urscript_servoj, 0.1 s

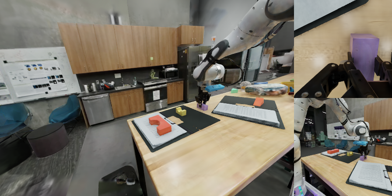R joints -19 18 -7 -116 3 135 -14, 542 -261 28, 1 0 -100, 25 97 0, 31. Camera 152 499 369, 81 -51 -30, -56 -82 -10
servoj([-0.3335, 0.3133, -0.1238, -2.0170, 0.0478, 2.3602, -0.2383])
rq_move(160)

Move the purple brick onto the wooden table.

servoj([-0.3333, 0.3133, -0.1248, -2.0170, 0.0478, 2.3602, -0.2383])
rq_move(236)
